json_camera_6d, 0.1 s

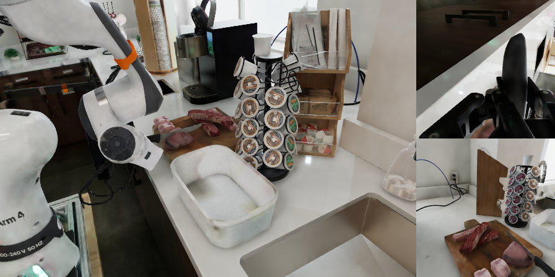R -232 16 888, -16 2 99, -22 -97 -2, 28. Camera 512, -8 -86 -50
{"arm": {"position": [-0.232, 0.016, 0.888], "rotation": [-0.962, 0.223, -0.160, -0.223, -0.975, -0.018], "gripper": 0.028}}

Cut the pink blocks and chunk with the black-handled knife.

{"arm": {"position": [-0.231, 0.029, 0.893], "rotation": [-0.958, 0.240, -0.155, -0.242, -0.970, -0.005], "gripper": 0.000}}
